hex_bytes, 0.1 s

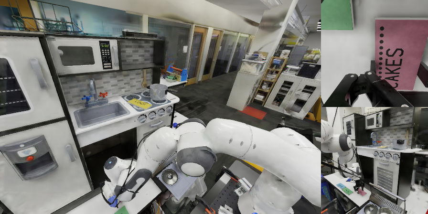R -156 896 471, 16 98 14, -66 0 76, 64. Camera 907, 3 48 88, 100 -6 0

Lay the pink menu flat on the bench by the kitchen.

800800800800800800B80
